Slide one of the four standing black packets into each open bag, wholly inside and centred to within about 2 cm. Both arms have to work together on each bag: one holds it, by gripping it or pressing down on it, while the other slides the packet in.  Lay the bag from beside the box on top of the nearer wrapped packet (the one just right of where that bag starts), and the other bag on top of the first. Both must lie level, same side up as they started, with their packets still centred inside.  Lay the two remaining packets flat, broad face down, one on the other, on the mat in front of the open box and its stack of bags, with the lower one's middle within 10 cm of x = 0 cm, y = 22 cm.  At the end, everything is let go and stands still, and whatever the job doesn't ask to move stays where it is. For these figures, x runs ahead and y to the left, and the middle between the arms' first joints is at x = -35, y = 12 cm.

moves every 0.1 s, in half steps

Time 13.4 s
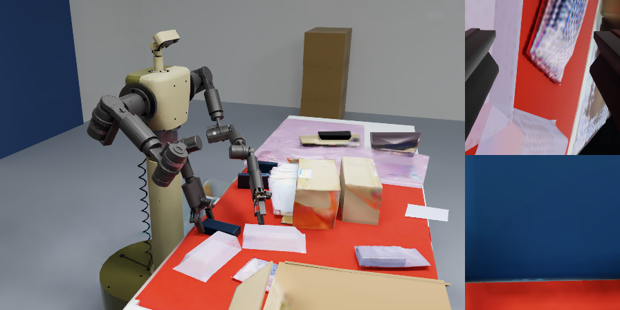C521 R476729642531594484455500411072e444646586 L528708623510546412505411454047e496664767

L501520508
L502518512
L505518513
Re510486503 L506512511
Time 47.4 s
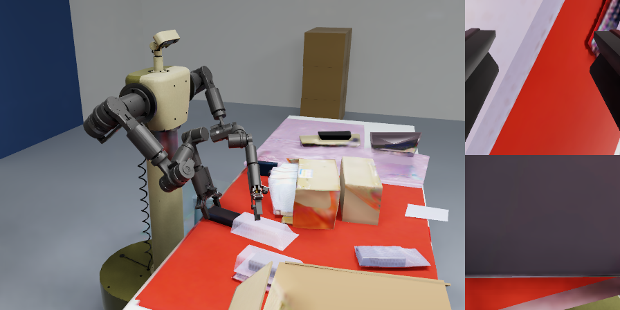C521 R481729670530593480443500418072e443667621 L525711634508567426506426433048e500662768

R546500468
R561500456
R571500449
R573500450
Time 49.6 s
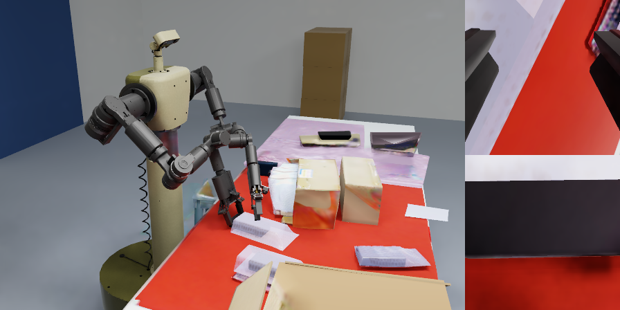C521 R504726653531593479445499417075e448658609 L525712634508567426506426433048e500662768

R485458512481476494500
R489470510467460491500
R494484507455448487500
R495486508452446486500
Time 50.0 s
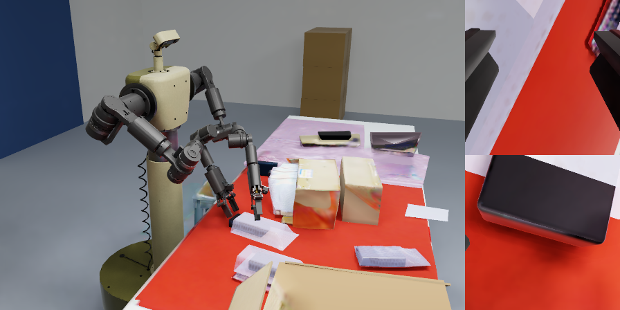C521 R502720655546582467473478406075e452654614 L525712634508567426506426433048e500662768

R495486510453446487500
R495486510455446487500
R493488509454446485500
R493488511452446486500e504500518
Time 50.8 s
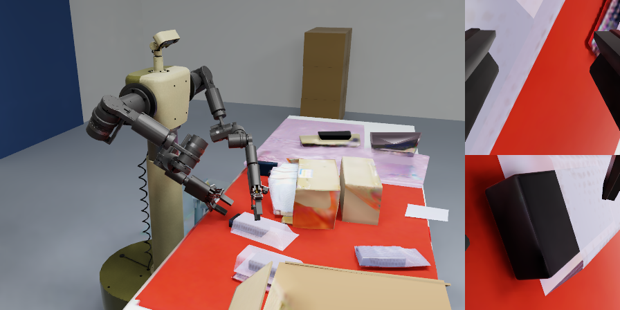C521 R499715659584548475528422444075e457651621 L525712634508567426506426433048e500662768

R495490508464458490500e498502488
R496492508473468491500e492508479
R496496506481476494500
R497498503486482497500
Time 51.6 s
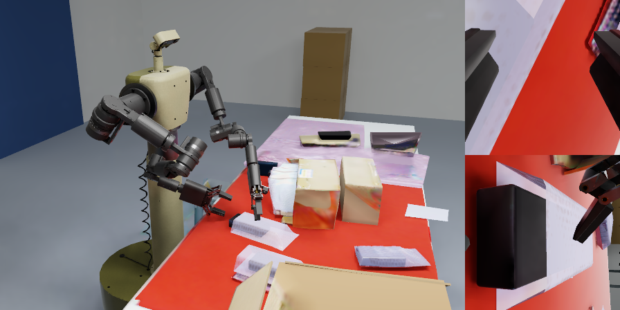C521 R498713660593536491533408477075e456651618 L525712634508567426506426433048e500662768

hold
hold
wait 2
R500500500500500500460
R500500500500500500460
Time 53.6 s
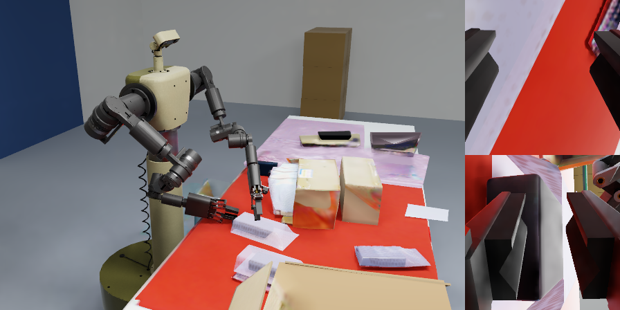C521 R506719655597520490519403486021e450660616 L525712634508567426506426433048e500662768

R552500462e502478454
R549500465e499482456
R535500472
R524500483
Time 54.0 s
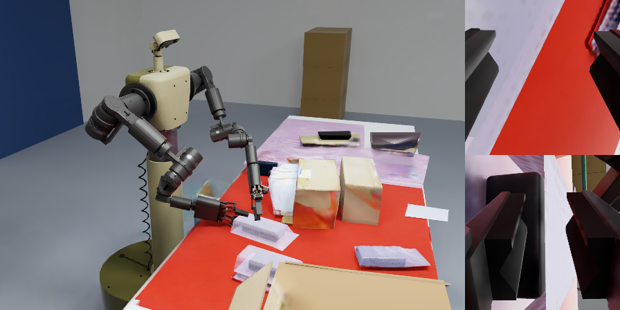C521 R515720649597520490519403487021e450656609 L525712634508567426506426433048e501662768

R512492491497500497500 L499484504
R501486497493500494500 L498468511
R500482500492500490500 L498454513
R502480499493500488500 L499446515
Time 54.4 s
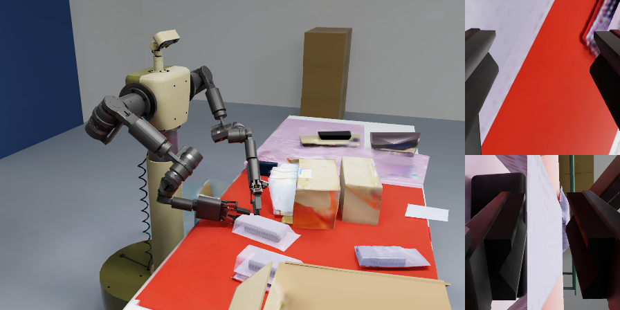C521 R517716648598514489513401491021e450656609 L525705637508568427507426433048e502662769

R500484500495500491500 L500460511
R498488501495500493500e490512495 L500476506
R500492500e489510493 L501488502
L502496499
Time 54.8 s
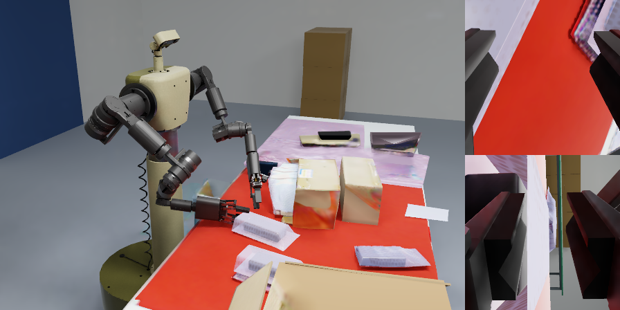C521 R516715648599510488509401493021e449658610 L525701639508568427507426433048e503661770

hold
hold
hold
R500500500500500500478 L499498515503500501512
R500500500500500500478 L497498533506502500512
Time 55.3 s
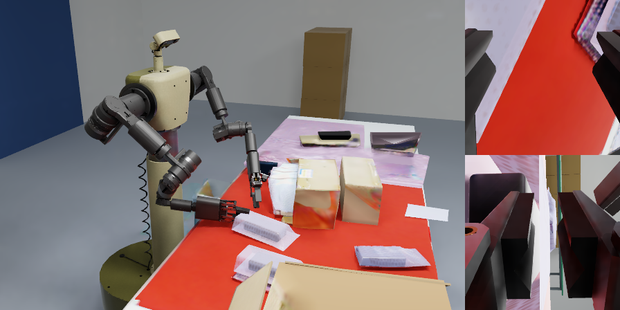C521 R516714648599509488509401494007e449658610 L524701641508569428507427432053e504661772

R500500500500500500488 L496500565511506500509
L495502591515508501500
L497502608518508502500
L500502617518508502500
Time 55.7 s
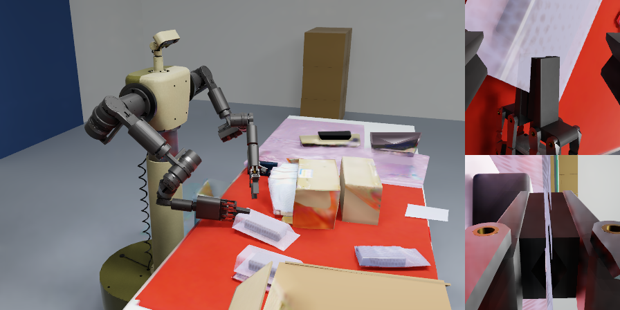C521 R517714648599509488508401494002e449658609 L523701661503577436503436423058e510663781

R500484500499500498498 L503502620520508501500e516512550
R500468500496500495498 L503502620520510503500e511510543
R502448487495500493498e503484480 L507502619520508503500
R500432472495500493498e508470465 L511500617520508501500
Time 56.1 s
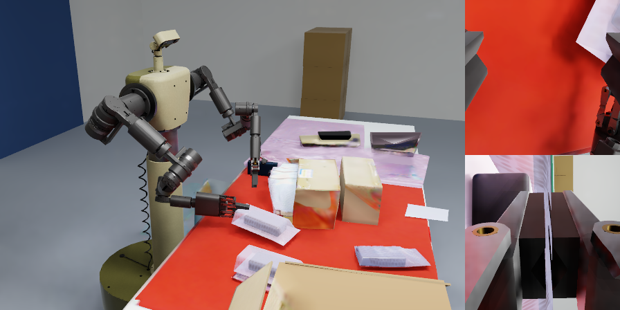C521 R516709647599507489506400495002e450656608 L524701684498585447499447415058e514664791

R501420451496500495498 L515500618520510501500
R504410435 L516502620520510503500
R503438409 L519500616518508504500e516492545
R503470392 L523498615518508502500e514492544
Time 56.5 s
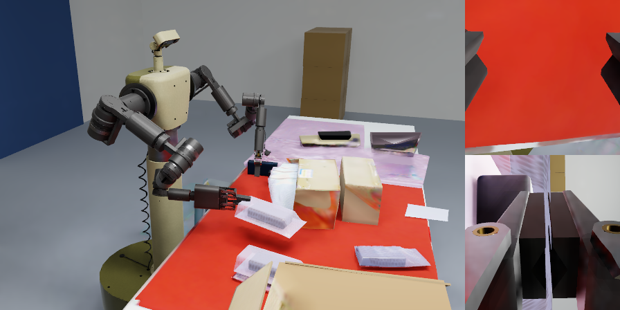C521 R516692630599505488504400496002e451641593 L528701713492592462492461408058e520660803

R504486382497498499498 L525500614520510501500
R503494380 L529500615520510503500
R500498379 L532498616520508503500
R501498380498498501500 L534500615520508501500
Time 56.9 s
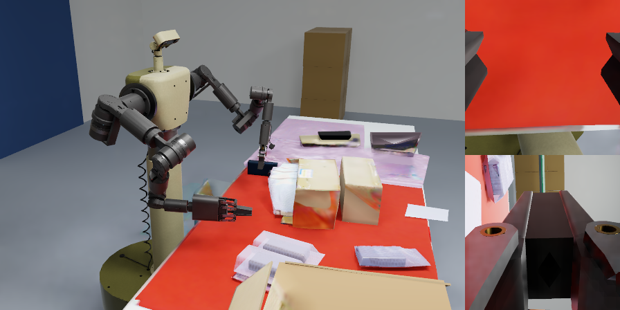C521 R517691605599504490504400496000e445629577 L534701738488597477486475404058e525655815

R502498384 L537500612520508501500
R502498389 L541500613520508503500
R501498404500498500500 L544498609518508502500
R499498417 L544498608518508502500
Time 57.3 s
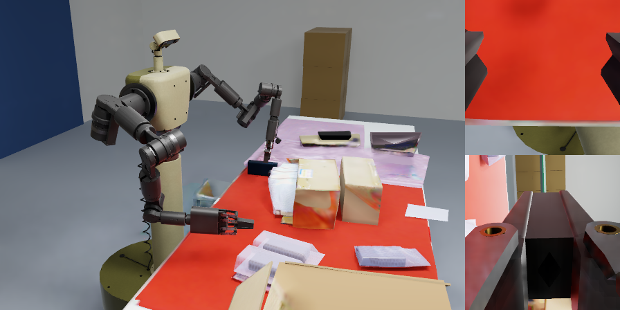C521 R517691585599505491504400496000e438621568 L541701760486598490480487403058e528649824

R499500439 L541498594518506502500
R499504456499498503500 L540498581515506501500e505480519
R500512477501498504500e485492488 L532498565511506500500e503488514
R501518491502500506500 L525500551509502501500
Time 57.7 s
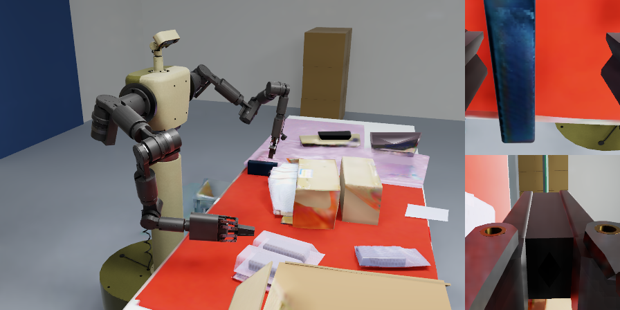C521 R517692574599506492506400496000e434618565 L549701778484599502474498403058e529645830

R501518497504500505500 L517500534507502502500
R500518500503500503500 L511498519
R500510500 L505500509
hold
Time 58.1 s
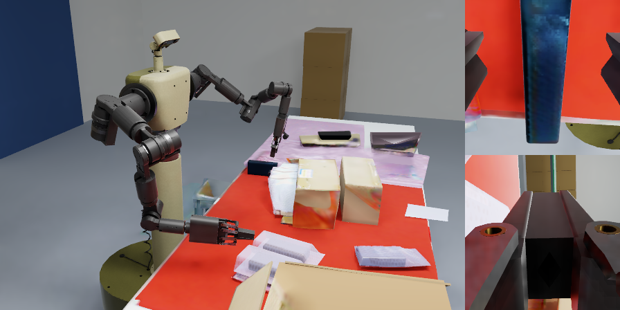C521 R517696574599509492509401494000e434619565 L552701783483598505473501404058e530643831

hold
hold
R485492501500500500523
R470488505500500500523
R476502532499506504520
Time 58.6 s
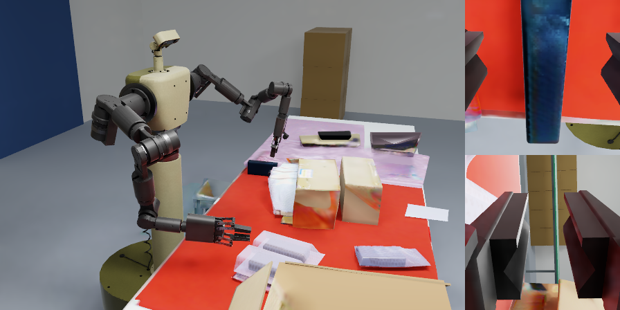C521 R514695575599509492509401493018e433619564 L552701783483598505473501404058e530643831

R484516561500510506505
R499530590503514508500
R511544605503518508500
R515548610505518509500
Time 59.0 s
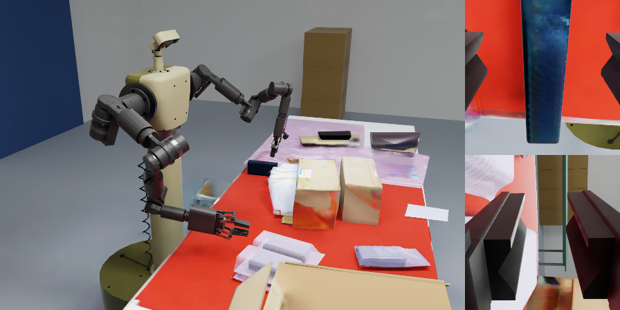C521 R514700592597514482513401493021e440628572 L552701783483598505473501404058e530643831

R512548608503518509500
R512542598503516508500
R511538588503512508500
R510532562502508506500
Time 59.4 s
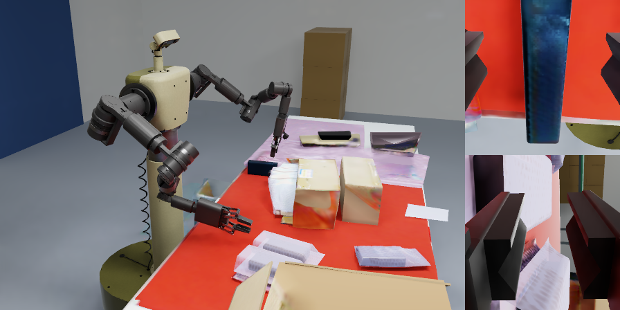C521 R516709613593521470518402489021e448643589 L552701783483598505473501404058e530643831

R509530542501508504500
R509522518
R509516501
R505510496
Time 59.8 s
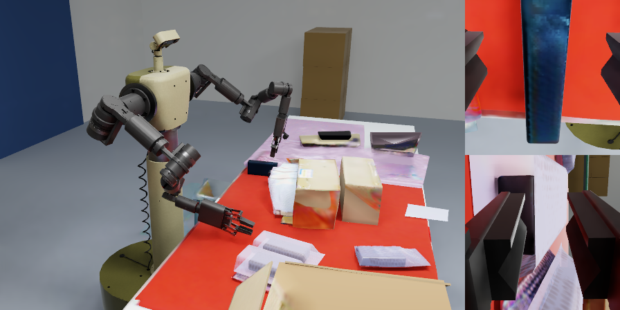C521 R519714618592522467519403488021e449648595 L552701783483598505473501404058e530643831

hold
hold
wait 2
R510508492
R517516483
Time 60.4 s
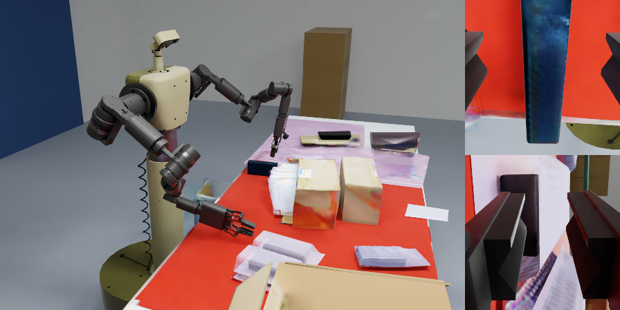C521 R520716616592522467519403488021e449648594 L552701783483598505473501404058e530643831

R530518476501500497500
R542516470
R545508471
R544504473
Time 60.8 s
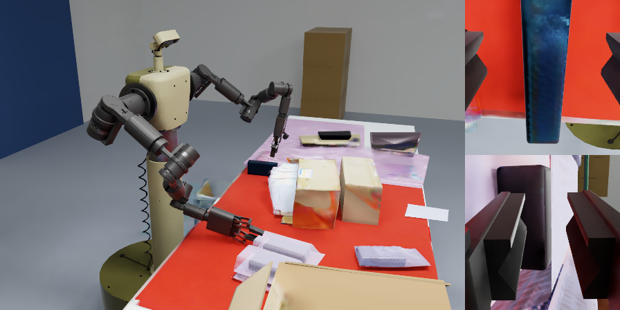C521 R527719611592522468519403488021e448647593 L552701783483598505473501404058e530643831

R528496483497500497500
R512488491495500493500
R506482498494500489500
R502480499493500488500
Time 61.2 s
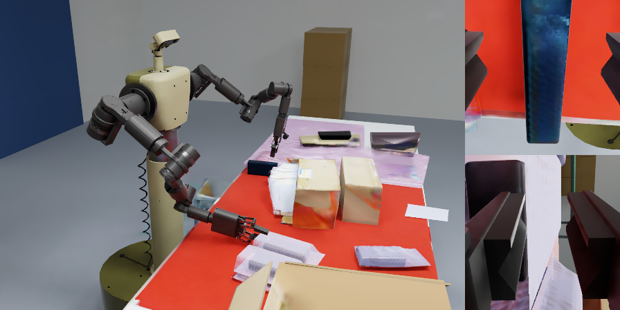C521 R531716608593515466513401491021e448647594 L552701783483598505473501404058e530643831

R501484502495500491500
R500486500495500493500
R500492500
hold
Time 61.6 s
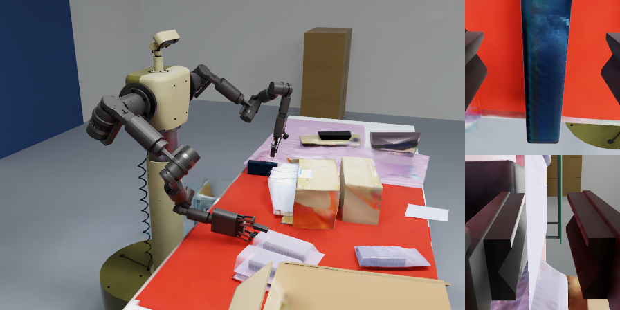C521 R531714609594510466509401493021e448649595 L552701783483598505473501404058e530643831

hold
hold
R500500500500500500478
R500500500500500500478
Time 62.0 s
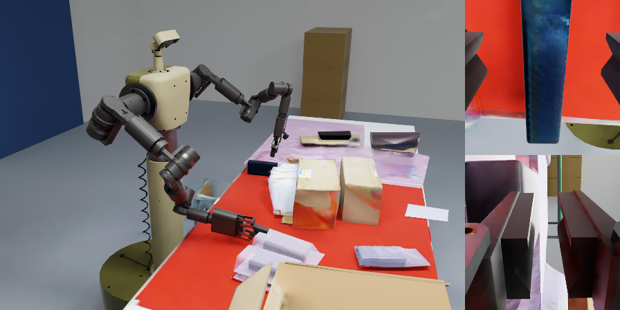C521 R531714609594510466509401493012e448649595 L552701783483598505473501404058e530643831

R500500500500500500488
hold
hold
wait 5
R500482500497500497498
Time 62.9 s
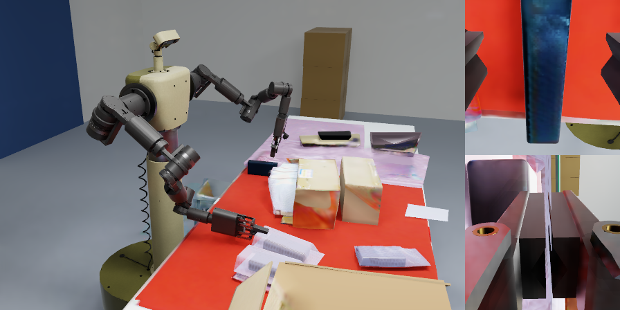C521 R531713608594510466508401494002e448648594 L552701783483598505473501404058e530643831

R498462501495500493498
R494438489493500494498
R492416479493500494498
R484412457
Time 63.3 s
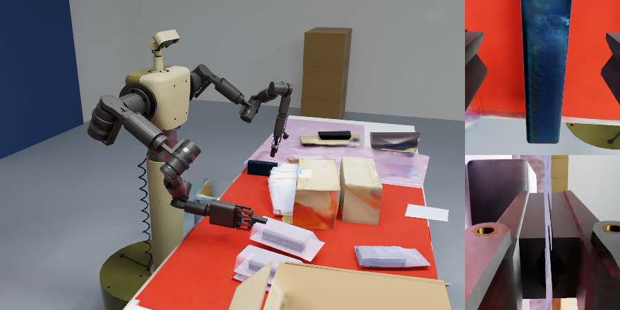C521 R529700606594505466504400497002e449641590 L552701783483598505473501404058e530643831

R477414438
R465450411
R456484391
R458496396
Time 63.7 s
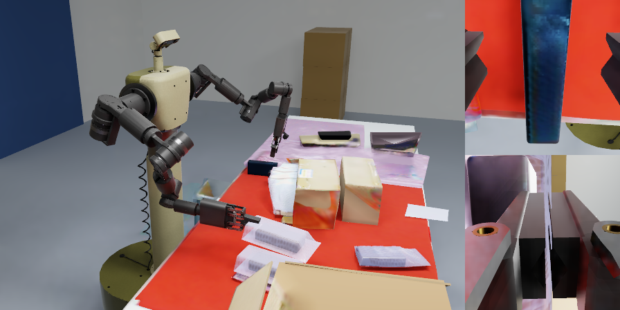C521 R522692589594505466504400496002e444630577 L552701783483598505473501404058e530643831

R463496411498502501498e450474444
R472498429e456480456
R478500446501502502498
R487510471501500504498
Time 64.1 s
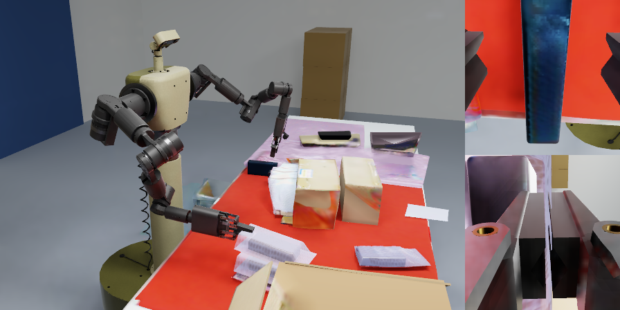C521 R516693573594507465506400496002e436626568 L552701783483598505473501404058e530643831

R495516487501500504498
R499520496502500506498
R499518498502500506498
R500508500
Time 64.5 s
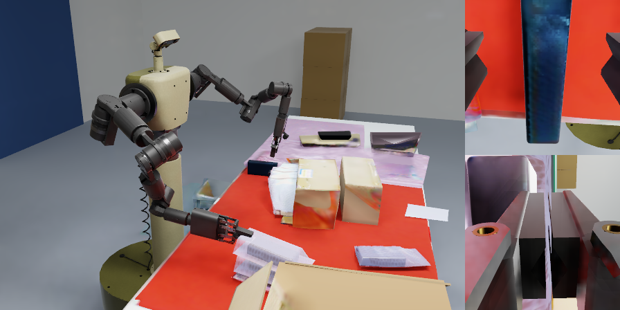C521 R515696572593510466508401494002e435625567 L552701783483598505473501404058e530643831

hold
hold
hold
R500500500500500500534 L488508502
R500500500500500500534 L477516506
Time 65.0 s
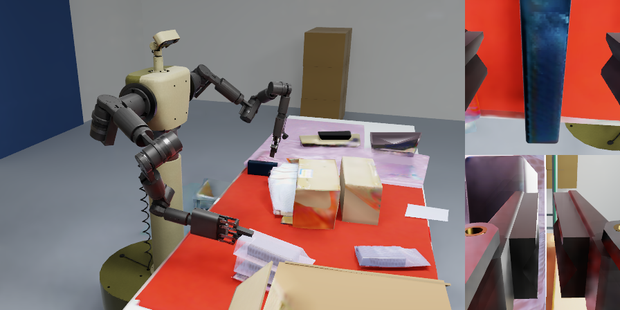C521 R516696572593510466509401494008e435625567 L551701783484599505473501404058e529644832

R500504500504500505528 L459532511
R500508500507500512509 L445544514
R501508497507500514500 L455548512
R501510497509500514500 L471548508
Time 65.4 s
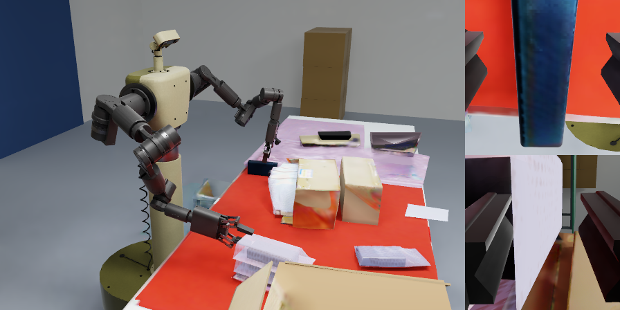C521 R516698572592520466517402489035e434619566 L542711786484599505474501404058e524651837

R498508501509500514500 L484548504
R495506504509500512500 L496548501
R475494513505502507500 L500534500
R456486525 L498520501
